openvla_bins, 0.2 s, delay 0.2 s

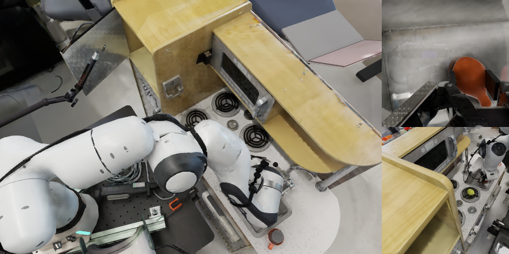R 247 294 1183, 34 45 83, 47 68 -56, 41. Camera 1149, 0 -44 -90

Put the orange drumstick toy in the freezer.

128 120 112 128 128 128 5
